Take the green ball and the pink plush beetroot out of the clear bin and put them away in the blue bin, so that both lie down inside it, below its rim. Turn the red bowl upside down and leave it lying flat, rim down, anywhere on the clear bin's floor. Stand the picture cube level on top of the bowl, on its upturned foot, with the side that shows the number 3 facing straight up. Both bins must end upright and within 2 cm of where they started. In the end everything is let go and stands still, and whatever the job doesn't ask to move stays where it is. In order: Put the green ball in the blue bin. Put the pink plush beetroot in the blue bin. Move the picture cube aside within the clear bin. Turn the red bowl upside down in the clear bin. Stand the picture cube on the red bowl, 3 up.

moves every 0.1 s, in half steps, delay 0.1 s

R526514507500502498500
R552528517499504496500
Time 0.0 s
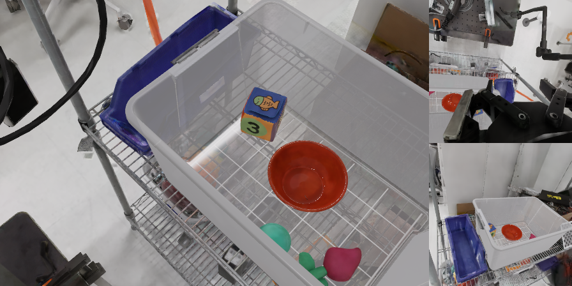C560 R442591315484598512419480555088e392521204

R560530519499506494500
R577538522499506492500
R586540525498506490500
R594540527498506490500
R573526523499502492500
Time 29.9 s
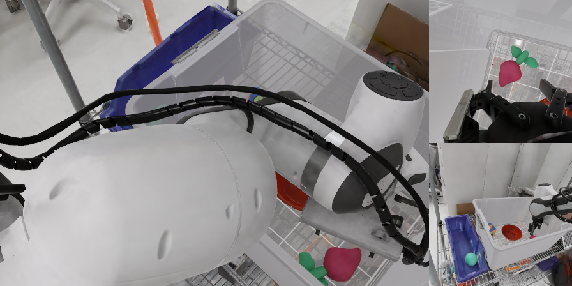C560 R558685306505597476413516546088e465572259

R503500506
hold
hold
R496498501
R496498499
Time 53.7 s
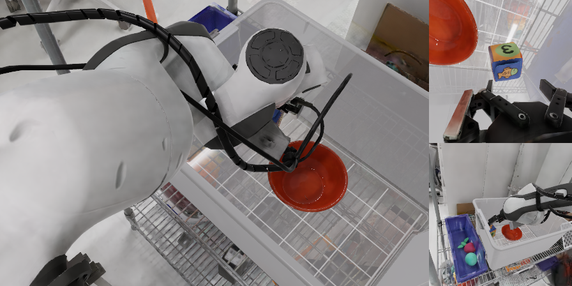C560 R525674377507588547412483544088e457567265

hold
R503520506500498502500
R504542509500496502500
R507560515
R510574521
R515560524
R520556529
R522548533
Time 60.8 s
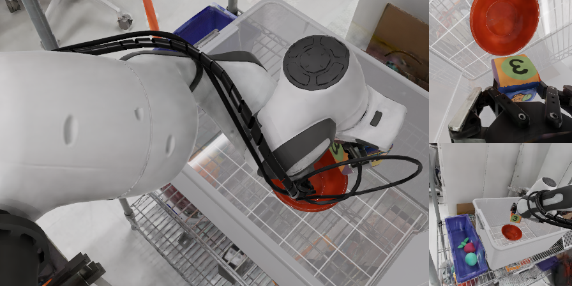C560 R565667347540588524478484596071e452566270

R534520477502540502490
R540526474502544502490
R547538467502550500490
R551546468502554498490
R538538495502538498490
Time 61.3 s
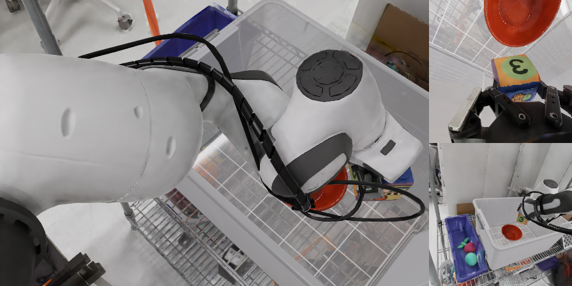C560 R572669335544589514502484599071e451568271

R532550506502536498490
R528560509502536498490
R525556514502532498490
R520562521502526498490
R514562530502520498490
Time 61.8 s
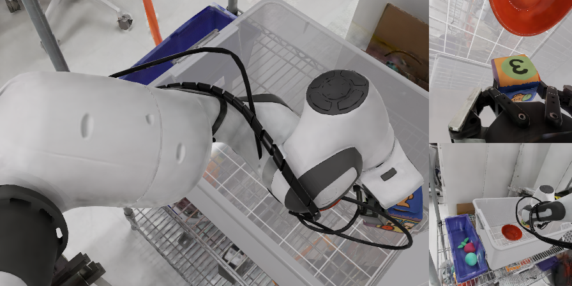C560 R578678325547588501529484595071e452577275

R509560537502516498490
R504544542502510498490
R502540544
R498534547
R498532545
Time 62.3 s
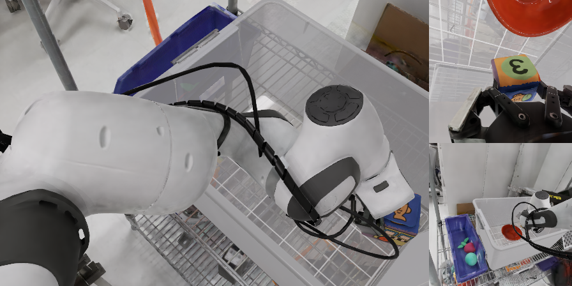C560 R580686323548588497536484592071e454584276

R498532545
R498526543
R498526543
R498526543
R500528543
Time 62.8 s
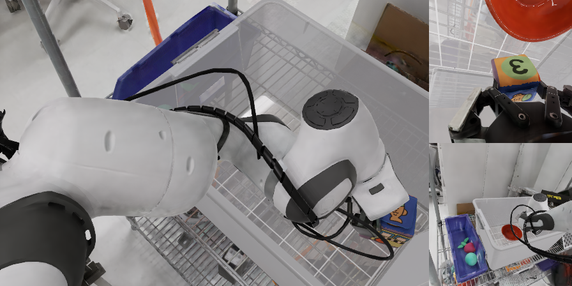C560 R580690323548588496537484592071e454587277

R500526543
R499522541
R501516540
R501512540
R502510542
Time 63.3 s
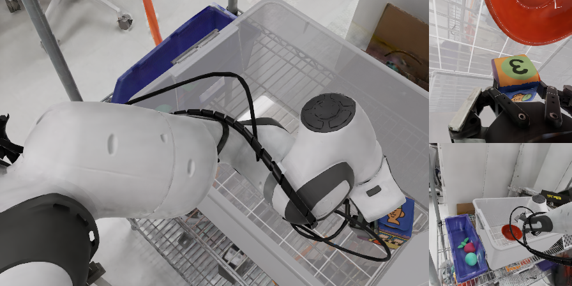C560 R580692323547588495537485592071e454589277

R500512543
R499508541
R503500536
R500494531
R498494523
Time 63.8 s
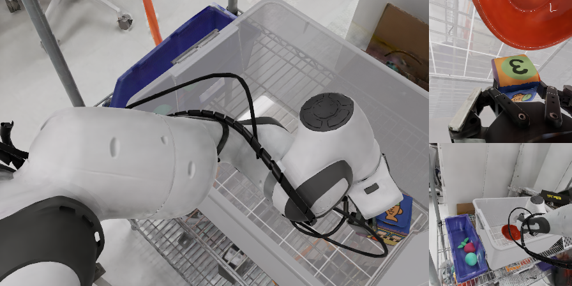C560 R580694326548588496537484591071e455592277

R496496513
R499496504
hold
R499496496
R501496496
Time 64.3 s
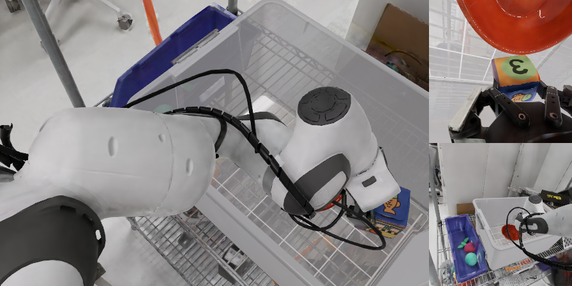C560 R580693329548588497536483592071e454593277

R501496496
R499496496
R499496496
R500496498
R500498498
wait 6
R498498498500502500518
R498498498500502500518
R498498498500500500518
R498498498500500500512
